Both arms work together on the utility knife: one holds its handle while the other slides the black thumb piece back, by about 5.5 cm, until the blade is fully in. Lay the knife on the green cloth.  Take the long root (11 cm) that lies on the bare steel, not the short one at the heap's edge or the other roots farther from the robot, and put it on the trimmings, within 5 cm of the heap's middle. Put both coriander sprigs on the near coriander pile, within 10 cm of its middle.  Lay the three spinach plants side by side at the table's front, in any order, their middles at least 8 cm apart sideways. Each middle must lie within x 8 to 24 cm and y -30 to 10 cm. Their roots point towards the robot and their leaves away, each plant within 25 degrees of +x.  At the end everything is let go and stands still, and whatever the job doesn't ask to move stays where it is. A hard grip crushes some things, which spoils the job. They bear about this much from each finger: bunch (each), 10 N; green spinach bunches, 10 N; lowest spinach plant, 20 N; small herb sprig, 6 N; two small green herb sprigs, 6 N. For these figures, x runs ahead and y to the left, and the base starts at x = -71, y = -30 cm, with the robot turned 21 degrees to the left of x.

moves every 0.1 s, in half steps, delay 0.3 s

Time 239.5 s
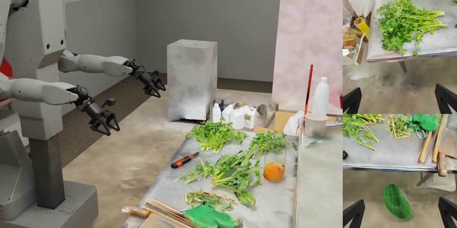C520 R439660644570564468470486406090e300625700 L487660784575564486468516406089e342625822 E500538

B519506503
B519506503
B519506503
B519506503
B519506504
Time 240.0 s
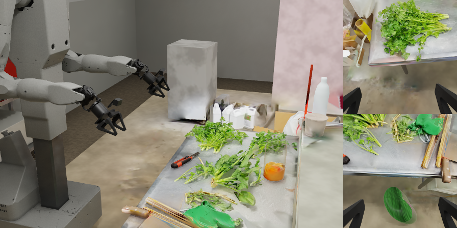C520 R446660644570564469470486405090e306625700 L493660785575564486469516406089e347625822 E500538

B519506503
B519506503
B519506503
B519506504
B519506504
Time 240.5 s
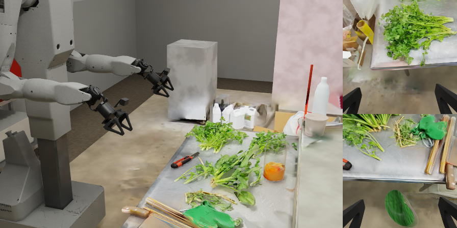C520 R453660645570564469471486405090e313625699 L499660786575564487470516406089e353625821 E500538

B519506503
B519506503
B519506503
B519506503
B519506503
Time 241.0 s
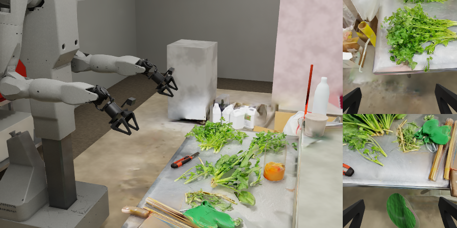C520 R460660646571564470472486405090e319625699 L504660787575564487471516406089e358625821 E500538

B519506503
B519506504
B519506504
B519506503
B519506503
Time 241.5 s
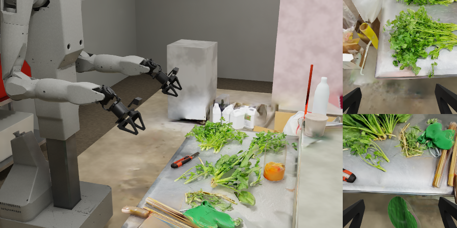C520 R467660647571564470473486405090e326625699 L510660788576564488472516405089e364625822 E500538

B519506503
B519506503
B519506503
B519506504
B519506504
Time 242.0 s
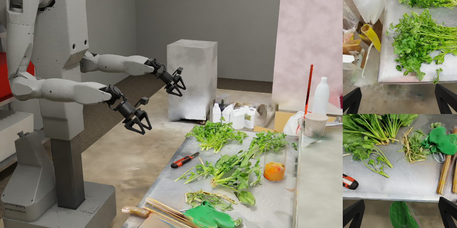C520 R474660648571564471474486405090e333625698 L516660790576564489472516405089e369625822 E500538

B519506503
B519506503
B519506503
B519506503
B519506503
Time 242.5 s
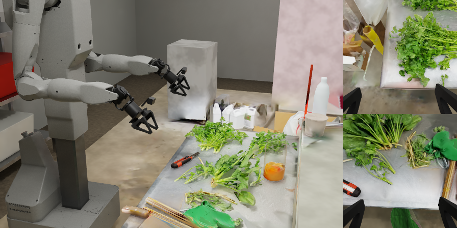C520 R481660649571564472475486404090e339625698 L522660791576564489473516405089e375625822 E500538

B519506504
B519506504
B519506504
B519506503
B519506503
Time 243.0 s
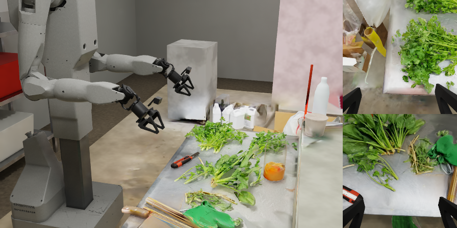C520 R488660650572564472475486404090e346625698 L528660793576564490474516405089e381625822 E500538

B519506503
B519506503
B519506503
B519506503
B519506503
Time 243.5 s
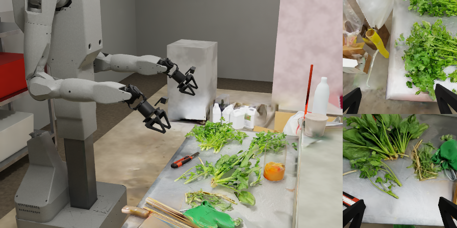C520 R495660651572564473476486404090e353625698 L534660794576564491475516405089e386625822 E500538

B519506504
B519506504
B519506503
B519506503
B519506503
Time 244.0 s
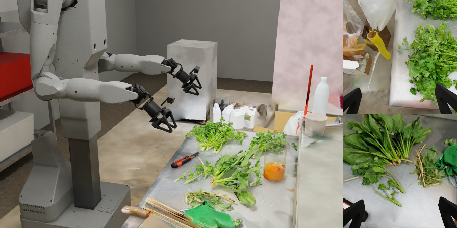C520 R503660652572564473477486404090e359625698 L540660796576564491476516404089e392625822 E500538

B519506503
B519506503
B519506503
B519506504
B519506504
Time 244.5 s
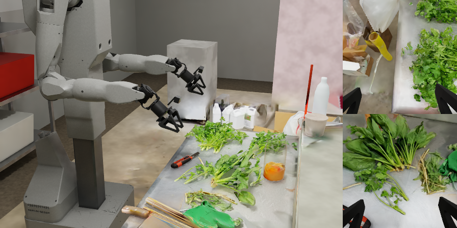C520 R510660654572564474478486404090e366625698 L545660797576564492476516404089e397625823 E500538

B519506503
B519506503
B519506503
B519506503
B519506503
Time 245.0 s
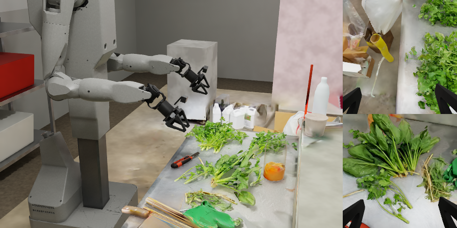C520 R517660655572564475479486403090e373625698 L551660799576564493477516404089e403625823 E500538

B519506503
B519506503
B519506504
B519505504
B519505503
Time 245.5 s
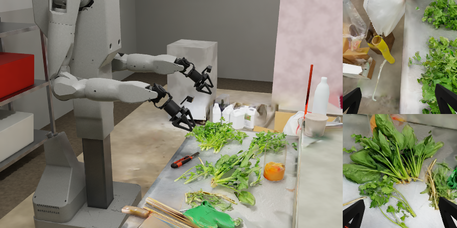C520 R523660656573564475479486403090e379625698 L557660800576564493478516404089e409625824 E500538

B519506503
B519506503
B520506504
B520506503
B520506503
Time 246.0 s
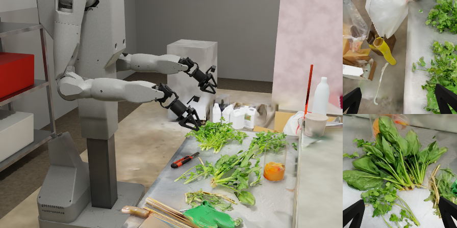C520 R531660658573564476480486403090e386625699 L563660802576564494479516404089e415625824 E500538

B519506503
B519506503
B519506504
B519506504
B519506503
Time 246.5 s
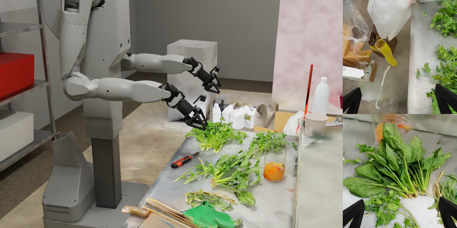C520 R538660659573564476481486403090e393625699 L569660804576564495480516403089e420625825 E500538

B519506503
B519506503
B519506504
B519506504
B519506503
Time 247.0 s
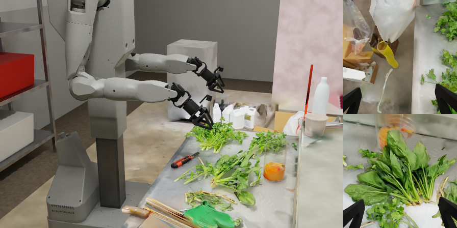C520 R545660661573564477482486403090e399625699 L574660806576564495481516403089e425625825 E500538

B514504502
B510503501
B505502501
hold
hold
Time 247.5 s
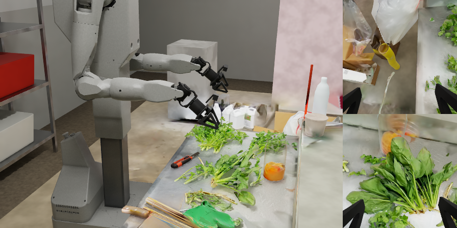C520 R551660662573564478483486403090e405625700 L580660807576564496481516403089e430625826 E500538

hold
E415640
E415640
E451597
E492524
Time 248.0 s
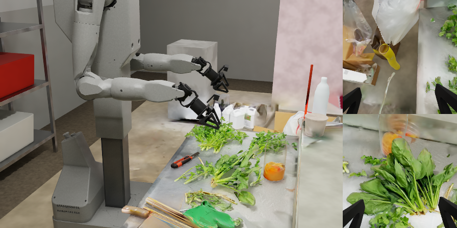C520 R551660662573564478483486403090e405625700 L580660808576564496481516403089e431625826 E497543

hold
hold
R501498502e499498498
R500502504500496500500e496496493
R501508506499492498500e493496483
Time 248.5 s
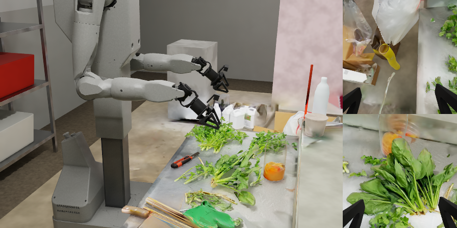C520 R551660662573564478483486403090e405625699 L580660808576564496481516403089e431625826 E483566

R500514513501488497500e489494474
R498522513499484498500e484492465
R491530514499480498500e480490458
R485536515499478498500e477488451
R481540515499476498500e474486446
R474546516499474498500e472482442
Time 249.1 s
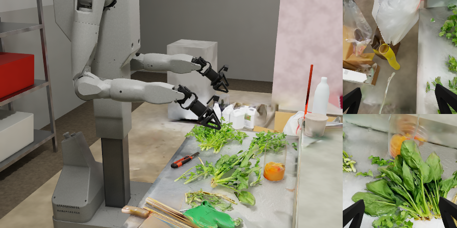C520 R552663667578562487494486401090e403624694 L580660808576564496481516403089e431625826 E483566

R467550515500472500500e472480438
R457554513501470502500e470476434
R449556511501468502500e471474432
R439558505499468503500e471470432
R430558500500468504500e471468432
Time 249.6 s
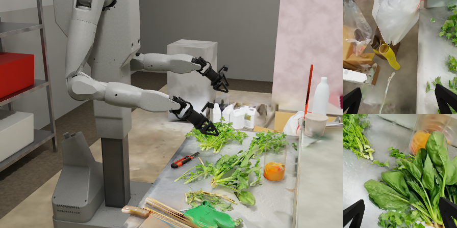C520 R547674674580560507518487402090e397621681 L580660808576564496481516403089e431625826 E483566

R424558497501468506500e472466433
R418556491501470506500e474462433
R416552485501472506500e475460434
R411548481500472509500e476460438
R408544476500472509500e478460441
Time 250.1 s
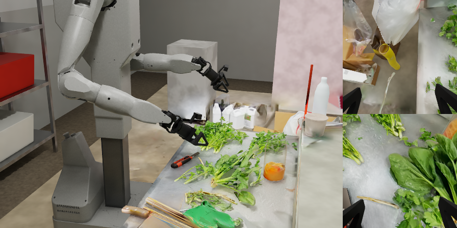C520 R531689677573561531546490412090e391614666 L580660808576564496481516403089e431625826 E483566

R409538473502474508500e480460445
R412534469502476508500e483460450
R418530468499480507500e486462456
R426522471499482507500e489466461
R434516473501484506500e490470467
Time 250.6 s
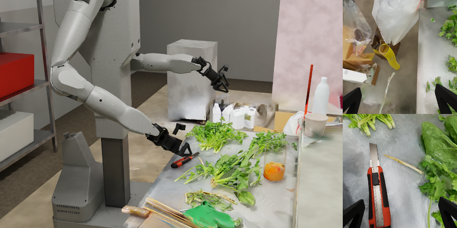C520 R508700674558564550568495427090e386605652 L580660808576564496481516403089e431625826 E483566

R447512476501488506500e492474472
R460508480500492504500e494480480
R476502488e496486488
R490500494e499492494
R496498500
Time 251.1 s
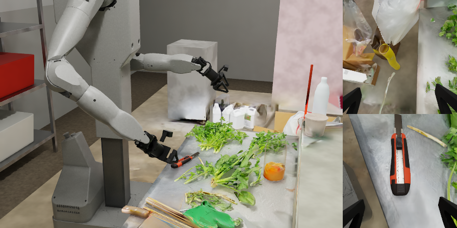C520 R495704670549567556576499435090e384600646 L580660808576564496481516403089e431625826 E483566

hold
R499496498
R500498496
R499498498
hold
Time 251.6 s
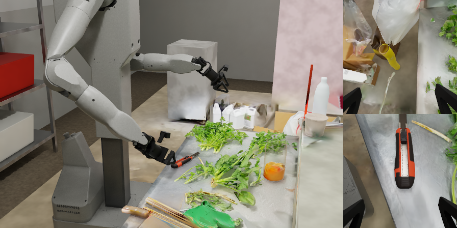C520 R494705669549567556576499435090e383599644 L580660808576564496481516403089e431625826 E483566

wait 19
R504500503500500500462 L500498500500500500460
R508504507500500500462 L500498500500500500460
R508504507500500500477 L500498500500500500460
R512502510 L500496500500500500460
R513504511 L500496500500500500462
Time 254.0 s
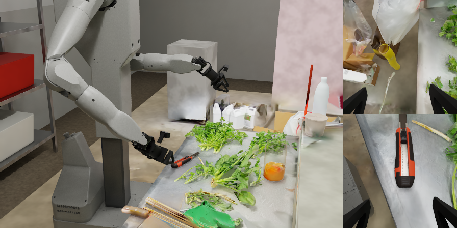C520 R493706669548567556576499435055e384599644 L580660808576564496481516403055e431625826 E483566

R511504512 L500498500500500500477
R508506511
R510506511
R509506509
R511504512
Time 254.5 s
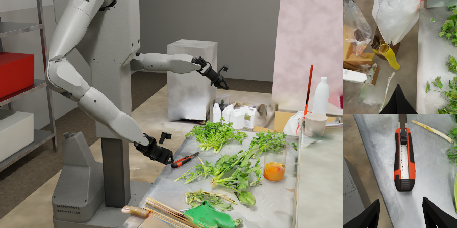C520 R495707671549567556576499435051e385601646 L580660808576564496481516403000e431625826 E483566

R511506512
R510506511
R510506511
R511506512
R510504511
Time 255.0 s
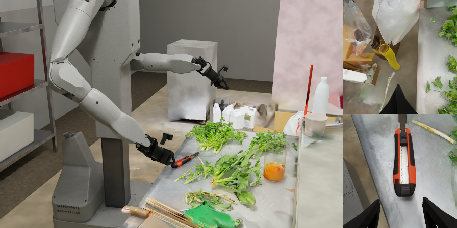C520 R497709673549567556576499435051e387603647 L580660808576564496481516403000e431625826 E483566

R511504512
R510506511
R510506511
R510506511
R513506511
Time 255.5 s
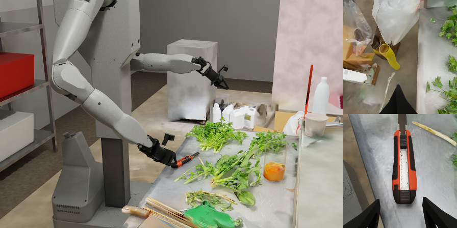C520 R499710674549567556576499435051e389604649 L580660808576564496481516403000e431625826 E483566

R510506511
R511506512
R511506512
R510506511
R512504510
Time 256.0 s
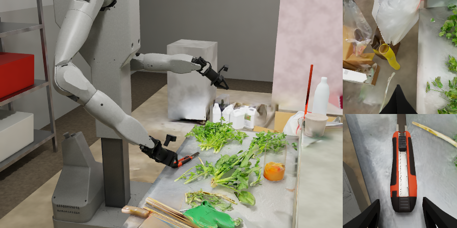C520 R501712676549567556576499435051e391606651 L580660808576564496481516403000e431625826 E483566

R510506511
R508506511
R508506511
R507510510
R506508508
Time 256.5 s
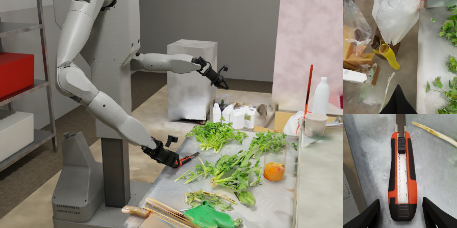C520 R503714678549567556576499435051e393608653 L580660808576564496481516403000e431625826 E483566

R505508506
R505508506
R505512504
R504512507
R500500500 L500500500
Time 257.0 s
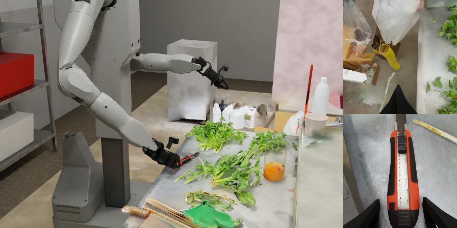C520 R503717678549567556576499435052e394609654 L580660808576564496481516403000e431625826 E483566

R500500500500500500500
R498500501
hold
R496500502
hold
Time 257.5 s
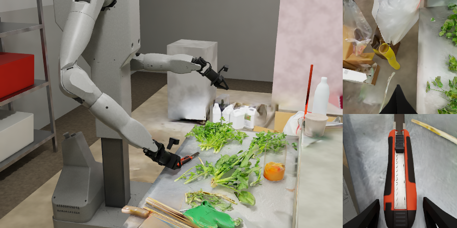C520 R504717678549566557576499435052e396609655 L580660808576565496481516403000e431625826 E483566

R497498504499500503492
R495496503499500503492
R498496501498500501485
R500496500498500501485
R499496498498500501485
R497498499500500500485
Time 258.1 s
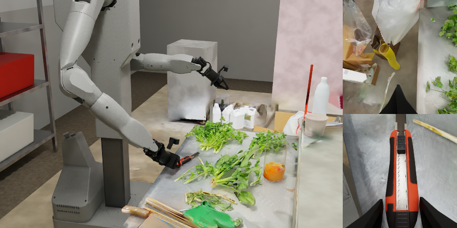C520 R504716679548566557576500436039e395609655 L580660808576564496481516403000e431625826 E483566

R497498499500500500492
R499498498500500500492
R499498498500500500492
hold
L501498493e502498499
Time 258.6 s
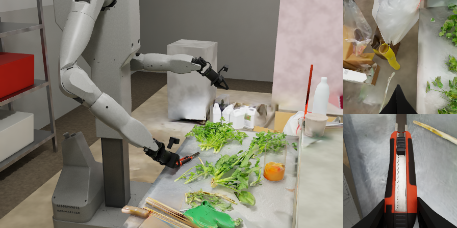C520 R504716679548567557576500435037e395609655 L580660808576564496481516403000e431625826 E483566

L503500476496504500500e505498497
L504502448492510502500e511498494
L508502421490514503500e519498492
L509500396488518502500e526498489
L507500375483520502500e531498486
L504500360481524503500e535496484
L497500344480528506500e541496483
